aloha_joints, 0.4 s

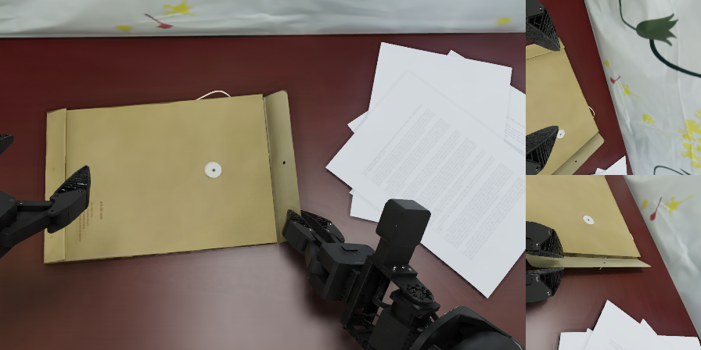R joints 11 -12 29 -110 -45 34 -19, 376 46 30, 62 49 -62, 18 -85 -49, 12. L joints 21 11 28 -153 -14 74 -55, 371 335 226, 76 -22 -61, -27 -96 1, 92. Camera 155 68 890, 31 4 -95, 11 -99 0
[0.359, 0.183, 0.489, -2.674, -0.243, 1.295, -0.962, 1.00, 0.187, -0.213, 0.508, -1.926, -0.790, 0.585, -0.337, 0.13]

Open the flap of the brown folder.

[0.359, 0.183, 0.489, -2.674, -0.243, 1.295, -0.962, 1.00, 0.191, -0.215, 0.511, -1.926, -0.786, 0.571, -0.326, 0.00]
